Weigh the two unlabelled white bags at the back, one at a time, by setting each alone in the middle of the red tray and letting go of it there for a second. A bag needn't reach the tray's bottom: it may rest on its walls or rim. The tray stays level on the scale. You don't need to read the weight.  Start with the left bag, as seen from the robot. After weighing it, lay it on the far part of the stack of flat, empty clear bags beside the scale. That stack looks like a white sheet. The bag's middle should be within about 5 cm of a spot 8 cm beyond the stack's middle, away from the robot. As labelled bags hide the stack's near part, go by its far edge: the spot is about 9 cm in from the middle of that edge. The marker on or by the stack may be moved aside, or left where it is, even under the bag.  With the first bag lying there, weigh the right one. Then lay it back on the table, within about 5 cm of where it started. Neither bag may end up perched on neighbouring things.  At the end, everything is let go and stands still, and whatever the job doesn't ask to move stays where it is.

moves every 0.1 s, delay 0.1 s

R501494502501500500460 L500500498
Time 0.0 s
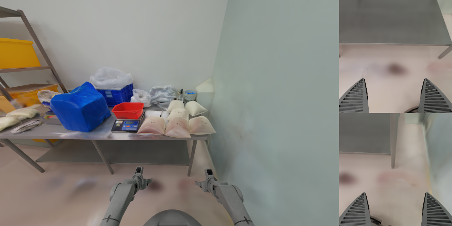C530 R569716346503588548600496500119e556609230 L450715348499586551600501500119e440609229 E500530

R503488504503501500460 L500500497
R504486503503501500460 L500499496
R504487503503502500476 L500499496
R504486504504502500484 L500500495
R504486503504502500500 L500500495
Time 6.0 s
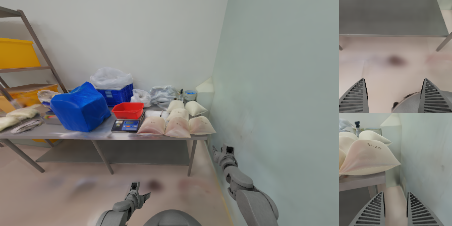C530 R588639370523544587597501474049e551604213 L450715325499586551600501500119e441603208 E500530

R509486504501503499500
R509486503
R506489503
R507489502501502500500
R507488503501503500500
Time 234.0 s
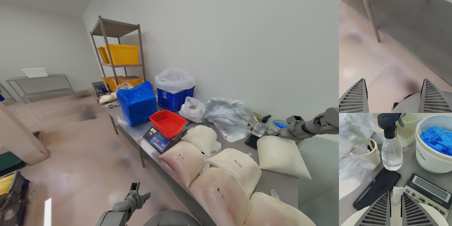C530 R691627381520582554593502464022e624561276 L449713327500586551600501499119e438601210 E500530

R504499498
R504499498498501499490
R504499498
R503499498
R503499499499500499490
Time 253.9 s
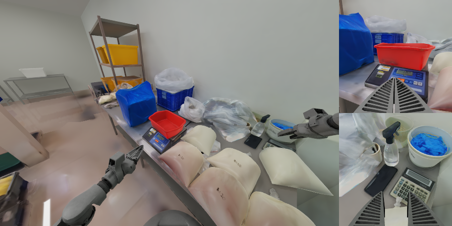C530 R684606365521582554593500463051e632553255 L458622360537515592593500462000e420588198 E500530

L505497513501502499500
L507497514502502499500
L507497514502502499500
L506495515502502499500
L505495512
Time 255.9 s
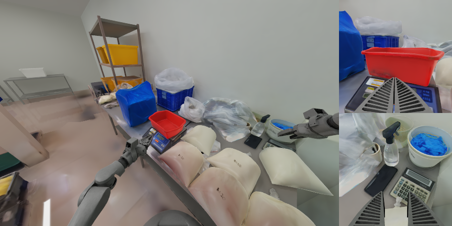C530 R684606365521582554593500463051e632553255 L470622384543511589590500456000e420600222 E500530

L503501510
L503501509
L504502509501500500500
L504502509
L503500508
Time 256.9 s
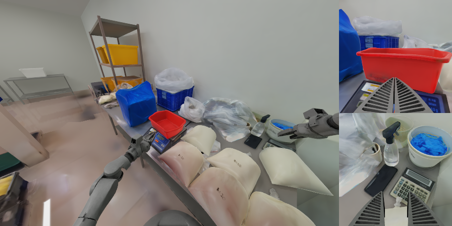C530 R684606365521582554593500463051e632553255 L473622391544510589590500456000e422602230 E500530

L502502505
L502502504
L501502504500501500500
L501502503
L502500503
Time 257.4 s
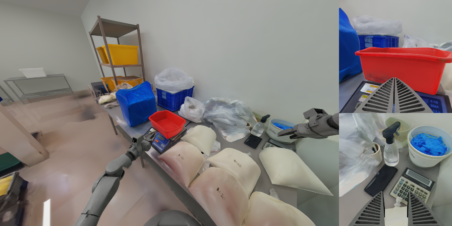C530 R684606365521582554593500463051e632553255 L474623393544510589590500456000e422603232 E500530

L502499503
L503499503
L502499502
L502500502
L502501503
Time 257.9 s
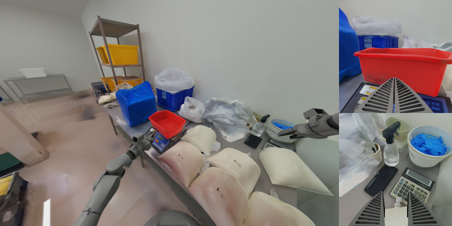C530 R684606365521582554593500463051e632553255 L475623394544510589590500455000e422603234 E500530

L502501503
L502501503
L502501503
L501501503
L500501502
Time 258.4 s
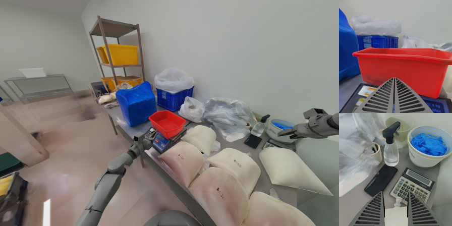C530 R684606365521582554593500463051e632553255 L476623396545510589589500455000e423603235 E500530

hold
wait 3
L505501501
L508501501
L509500502
L508500502
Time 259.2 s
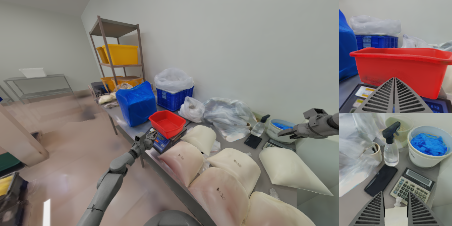C530 R684606365521582554593500463051e632553255 L478623396544510589589500455000e424604236 E500530

L507500502
L506500501
L505500502
L504500503
L503500504
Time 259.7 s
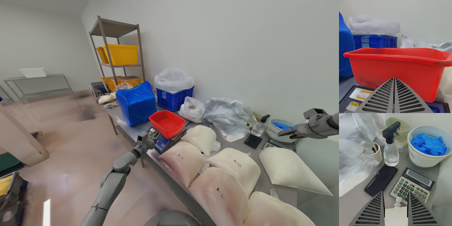C530 R684606365521582554593500463051e632553255 L481623397544510589589500455000e425604237 E500530

L503500504
L503500503
L502500503
L502500502
L502500502
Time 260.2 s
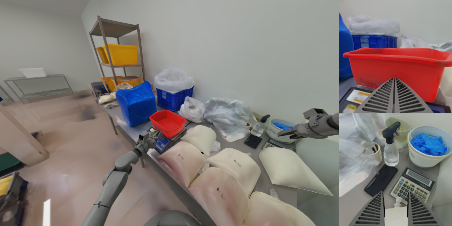C530 R684606365521582554593500463051e632553255 L482623399544510589589500455000e426604238 E500530

L502500502
L502500502
L502500502
L502501502
L502501502
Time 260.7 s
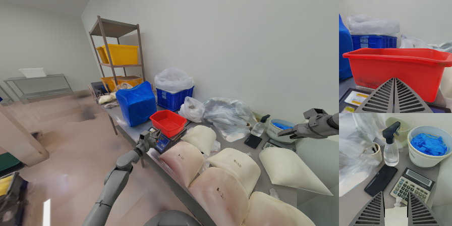C530 R684606365521582554593500463051e632553255 L483623400544510589589500455000e426605239 E500530

L502500502
L502499502
L502500502
L502500502
L501500502
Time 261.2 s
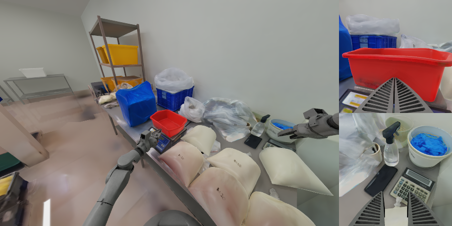C530 R684606365521582554593500463051e632553255 L484623400544510589589500455000e427605240 E500530

hold
hold
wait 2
L498499495
L495498490
L491497487
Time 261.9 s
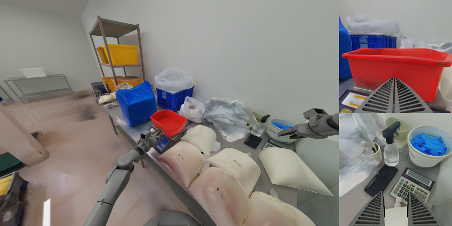C530 R684606365521582554593500463051e632553255 L484622399544510589590500456000e426605239 E500530

L492498486
L493497485
L493497485
L492497486
L495498489
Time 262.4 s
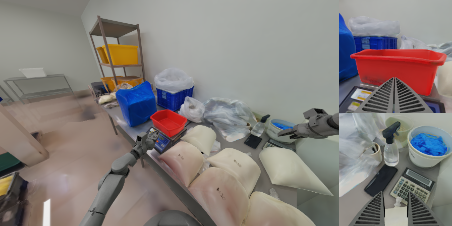C530 R684606365521582554593500463051e632553255 L480621393544510589590500456000e424603232 E500530

L495497489500501500540
L494495488500501500540
L493494487500500500538
L494494486499500499515
L494494486499500499507
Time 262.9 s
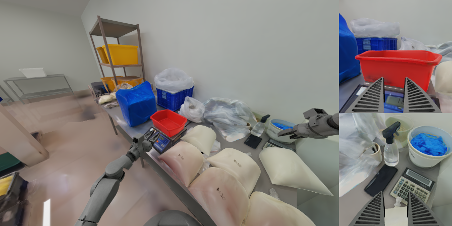C530 R684606365521582554593500463051e632553255 L476618388544510589590500456048e423602227 E500530

L494494487
L494494487
L494494487
L497497491
L498497492
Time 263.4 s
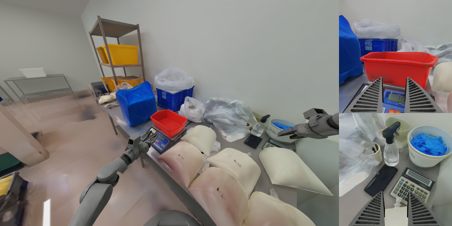C530 R684606365521582554593500463051e632553255 L473616383544510589590500456049e421600221 E500530

L496496492
L496495491
L497496491
L497496492
L497496492
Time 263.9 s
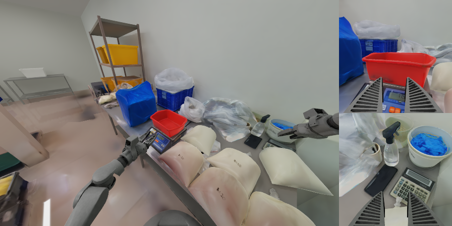C530 R684606365521582554593500463051e632553255 L471614379544510589590500456049e420599218 E500530

L498496493
L498497494
L498497494
L498497494
L499498495
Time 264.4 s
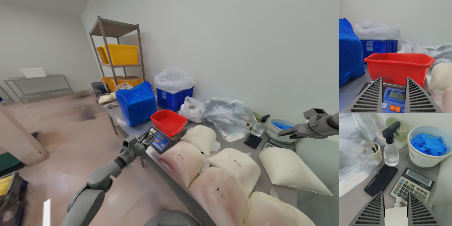C530 R684606365521582554593500463051e632553255 L470612377544510589590500456049e420597215 E500530

L499498496
L499497496
L499497496
L499498496
L499498496
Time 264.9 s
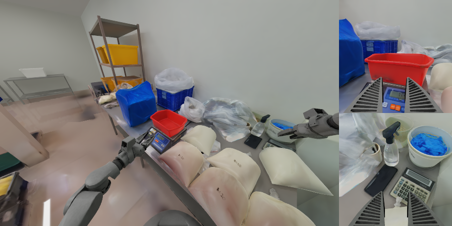C530 R684606365521582554593500463051e632553255 L469612376544510589590500456049e420597214 E500530

L500498497
L500497497
L499497497
L499498496
L500498496
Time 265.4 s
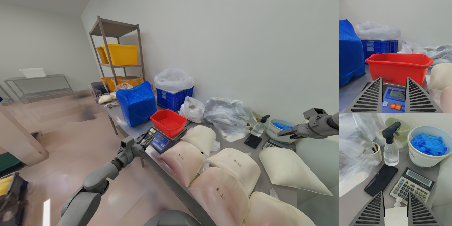C530 R684606365521582554593500463051e632553255 L468611374544510589590500456049e419596212 E500530

L500497497
L499497497
L499498497
L500498497
L501498498
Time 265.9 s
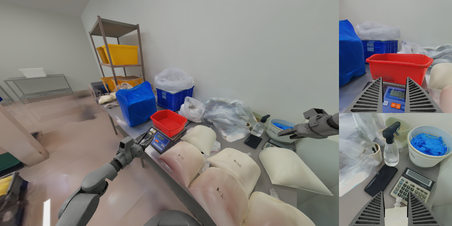C530 R684606365521582554593500463051e632553255 L468611374544510589590500456049e419596212 E500530

L501498499
hold
hold
hold
hold
hold
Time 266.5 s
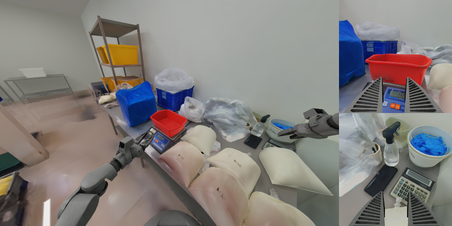C530 R684606365521582554593500463051e632553255 L468610373544510589590500456049e419596211 E500530

hold
hold
hold
hold
hold
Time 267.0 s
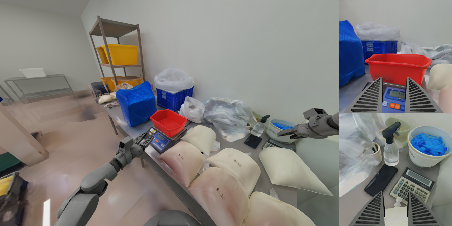C530 R684606365521582554593500463051e632553255 L468610373544510589590500456049e419596211 E500530

hold
hold
hold
hold
hold
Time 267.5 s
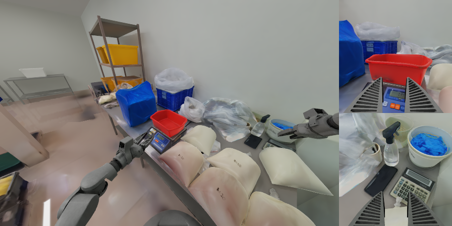C530 R684606365521582554593500463051e632553255 L468610373544510589590500456049e419596211 E500530

done
